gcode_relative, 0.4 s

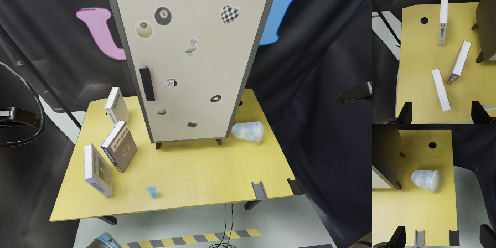R 380 -436 573, 47 0 -88, 1 -100 0, 88. L 390 432 561, 46 -2 -89, -4 -100 0, 72. Camera 76 49 915, 61 -6 -79, -10 -100 0

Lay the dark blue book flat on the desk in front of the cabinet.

T2 G91 G1 X54.6 Y-33.8 Z-65.8 A0.4 B7.9 C-7.7 S72.6
